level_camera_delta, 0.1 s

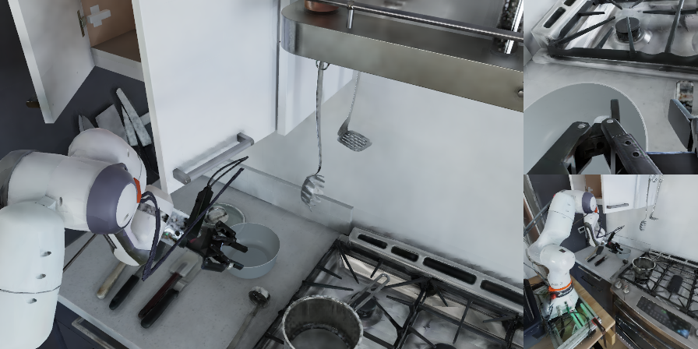R -53 943 905, 88 47 -8, -20 21 -96, 50. Camera 1048, 0 60 80, 100 0 0

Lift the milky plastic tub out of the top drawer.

R511518498501499502501
